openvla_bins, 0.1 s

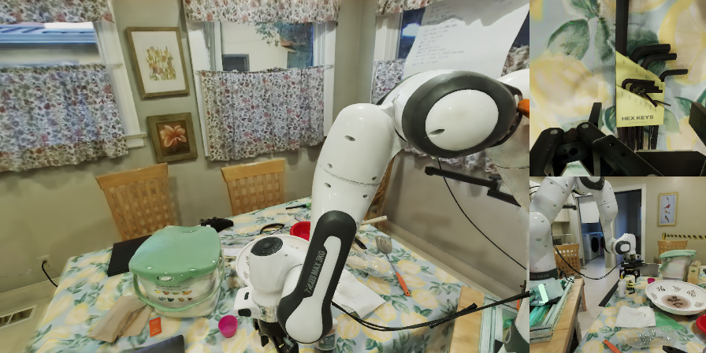R 29 468 672, 7 93 36, 64 24 -73, 82. Camera 711, -6 -93 -36

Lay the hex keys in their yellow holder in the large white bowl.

128 130 128 128 128 128 238
